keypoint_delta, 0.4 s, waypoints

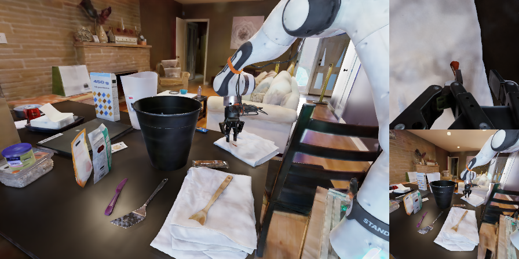R 204 423 856, 5 97 -22, -92 -4 -40, 40. Camera 487, 2 40 92, 100 -4 0

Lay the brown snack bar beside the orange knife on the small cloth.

R510505466469498455452493519
